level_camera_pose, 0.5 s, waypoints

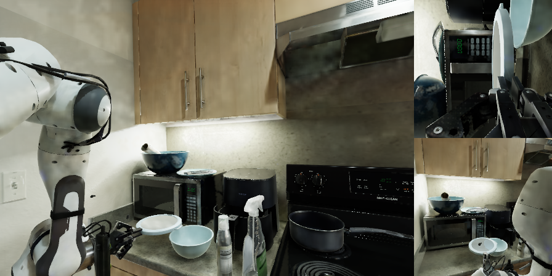R -271 344 773, 66 0 76, 1 100 -1, 11. Camera 472, 0 -1 100, 100 2 0
R432586443566500576501600499011

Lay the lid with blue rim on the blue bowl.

R452588442571501570500600499000
